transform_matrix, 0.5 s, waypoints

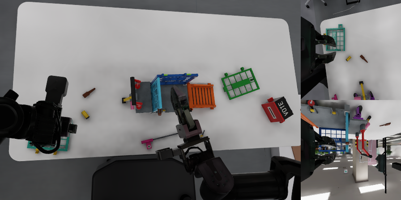R 446 -15 160, 96 29 0, 0 0 100, 23. L 326 347 67, -2 0 -100, -13 -99 0, 25. Camera 300 194 843, 15 -18 -97, -3 -98 18
right matrix: -0.290 0.000 0.957 0.446 0.957 -0.001 0.290 -0.015 0.001 1.000 0.001 0.160; gripper: 0.023
left matrix: 0.992 -0.126 -0.018 0.326 -0.126 -0.992 0.000 0.347 -0.018 0.002 -1.000 0.067; gripper: 0.025

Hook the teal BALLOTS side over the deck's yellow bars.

right matrix: -0.290 -0.001 0.957 0.446 0.957 -0.002 0.290 -0.015 0.002 1.000 0.002 0.160
left matrix: 0.992 -0.126 -0.019 0.323 -0.126 -0.992 0.001 0.349 -0.019 0.001 -1.000 0.028; gripper: 0.024
